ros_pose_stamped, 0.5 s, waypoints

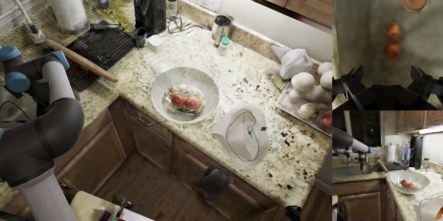R 402 662 16, -12 -13 -98, 27 95 -16, 85. Camera 20 -93 1010, 48 18 -86, 36 -93 0
pose: {position: {x: 0.4021, y: 0.6625, z: 0.0161}, orientation: {x: -0.142, y: -0.986, z: 0.075, w: 0.050}}
gripper: {position: 0.0849}

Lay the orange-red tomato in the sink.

pose: {position: {x: 0.3937, y: 0.6542, z: 0.1003}, orientation: {x: -0.142, y: -0.986, z: 0.073, w: 0.048}}
gripper: {position: 0.0850}
